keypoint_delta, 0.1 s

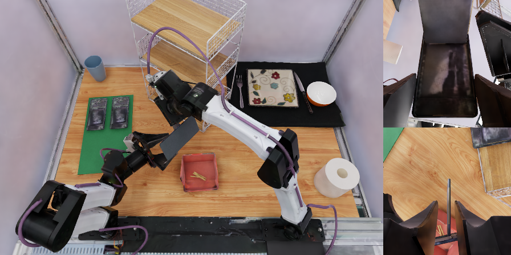R -82 753 485, -40 78 48, 76 -1 64, 22. L -92 787 400, 75 3 66, -28 -89 36, 75. Camera 971, -2 86 51, 100 2 0

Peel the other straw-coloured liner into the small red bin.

R500501501506501503499500497 L500500500511536486488464514
